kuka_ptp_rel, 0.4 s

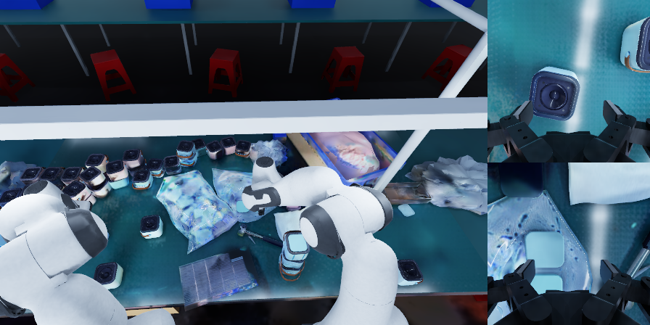R joints 13 25 6 -120 -4 145 68, 549 -106 80, 0 0 -100, -100 0 0, 80. L joints 21 12 18 -129 -6 141 81, 415 642 140, 0 0 -100, -99 -14 0, 85. Camera -61 11 1114, 65 -4 -76, -5 -100 1

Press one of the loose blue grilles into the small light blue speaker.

R: PTP_REL {A1 -0.25, A2 6.63, A3 -0.59, A4 6.62, A5 -0.54, A6 0.06, A7 -0.67}
R: GRIP(79.8)
